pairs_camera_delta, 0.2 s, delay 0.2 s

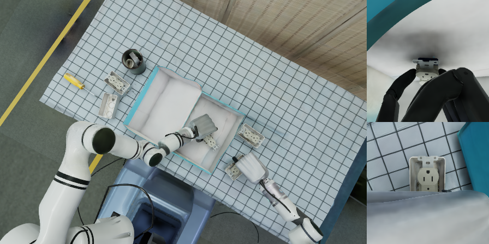R 241 178 841, -20 23 95, -66 -75 4, 38, tips -19 92 118, -37 124 141, -31 78 85, -43 79 67, -60 77 59. L 98 60 878, 29 55 78, 80 -59 12, 33, tips 10 91 120, 31 119 144, 30 81 88, 41 81 70, 55 84 57. Camera 905, 0 -6 -100

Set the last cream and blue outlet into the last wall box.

R: position x=-7 y=+5 z=-30 rotation rx=-2.3 ry=-2.1 rz=+0.2 grip=+7 thumb thumb_x=+0 thumb_y=+0 thumb_z=-1 index index_x=+0 index_y=-1 index_z=+0 | L: position x=-1 y=-2 z=-42 grip=-33 thumb thumb_x=+0 thumb_y=+0 thumb_z=+0 index index_x=+0 index_y=+0 index_z=+0
